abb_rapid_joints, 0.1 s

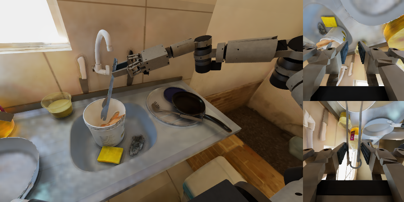R joints 28 65 148 69 11 36 83, 578 -82 283, 25 90 -36, -97 22 -11, 34. L joints -85 67 56 -94 29 -53 -5, 512 237 220, 45 -29 -85, 47 88 -5, 23. Base. Head -24 39. Camera 159 -20 484, 69 -35 -63, -39 -92 8
T_ROB_R: MoveAbsJ [27.5,65.1,148.2,69.4,10.8,35.7,83.0], vmax, fine, tool0;
T_ROB_R: g_MoveTo 34.0;
T_ROB_L: MoveAbsJ [-84.6,66.6,56.0,-93.8,28.7,-53.2,-5.2], vmax, fine, tool0;
T_ROB_L: g_MoveTo 22.8;
Set_base [0.0,0.0,0.0];
Set_head [-24.0,38.9];

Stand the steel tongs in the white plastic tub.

T_ROB_R: MoveAbsJ [23.3,66.0,146.8,71.5,16.6,31.9,74.2], vmax, fine, tool0;
T_ROB_R: g_MoveTo 0.0;
T_ROB_L: g_MoveTo 23.5;
